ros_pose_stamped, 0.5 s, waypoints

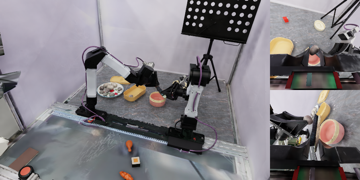R 247 -118 109, 29 94 -16, 37 -26 -89, 32. L 288 -52 149, 89 -28 -35, -17 -93 32, 35. Camera -778 -256 817, 79 26 -56, 32 -95 0
right_pose: {position: {x: 0.2466, y: -0.1180, z: 0.1091}, orientation: {x: -0.759, y: -0.053, z: -0.236, w: 0.605}}
right_gripper: {position: 0.0323}
left_pose: {position: {x: 0.2878, y: -0.0520, z: 0.1486}, orientation: {x: 0.820, y: 0.015, z: 0.542, w: 0.183}}
left_gripper: {position: 0.0353}

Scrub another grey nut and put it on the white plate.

right_pose: {position: {x: 0.2422, y: -0.1177, z: 0.1094}, orientation: {x: -0.756, y: -0.060, z: -0.229, w: 0.611}}
right_gripper: {position: 0.0000}
left_pose: {position: {x: 0.2870, y: -0.0476, z: 0.1443}, orientation: {x: 0.827, y: 0.007, z: 0.536, w: 0.169}}
left_gripper: {position: 0.0000}
